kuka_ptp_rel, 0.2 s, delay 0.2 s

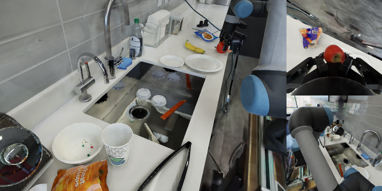R joints -253 -55 88 -123 -90 80, 323 -603 81, 1 0 -100, -45 89 0, 69. Camera 292 603 512, 33 -72 -61, -89 -46 5

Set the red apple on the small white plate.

PTP_REL {A1 4.26, A2 -0.10, A3 0.18, A4 -0.04, A5 -0.01, A6 -9.90}
GRIP(58.5)
